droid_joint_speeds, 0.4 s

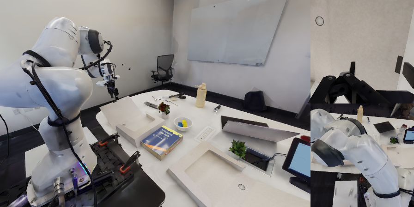R joints 51 55 0 -77 -7 126 53, 458 548 189, 1 -13 -99, -3 99 -13, 77. Camera -16 -464 644, 63 64 -44, 70 -71 -2

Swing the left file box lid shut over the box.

[0.01, 0.03, 0.00, 0.06, 0.00, -0.02, 0.00, 0.13]
